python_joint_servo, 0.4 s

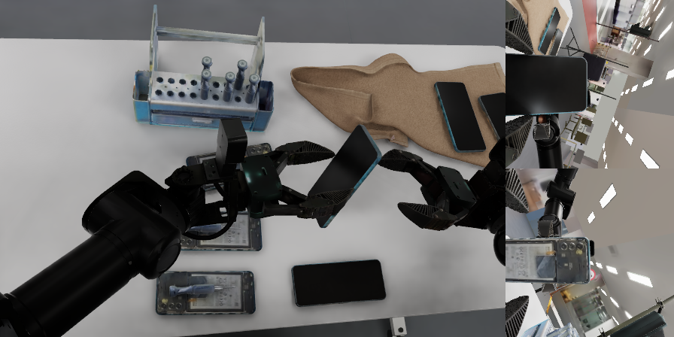R joints -25 -39 41 -65 -68 -5 82, 427 -119 192, 8 96 26, 91 3 -40, 94. L joints -42 41 -70 -89 67 -6 -37, 439 -64 197, 16 -99 -1, -92 -16 35, 74. Camera 152 207 889, 38 -16 -91, -6 -99 15
right.servo_j([-0.432, -0.674, 0.708, -1.130, -1.187, -0.093, 1.428])
right.gripper.move(0.094)
left.servo_j([-0.729, 0.723, -1.228, -1.560, 1.166, -0.098, -0.641])
left.gripper.move(0.074)

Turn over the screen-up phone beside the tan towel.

right.servo_j([-0.440, -0.612, 0.701, -1.066, -1.222, -0.095, 1.468])
left.servo_j([-0.665, 0.670, -1.182, -1.508, 1.229, -0.199, -0.688])
left.gripper.move(0.055)
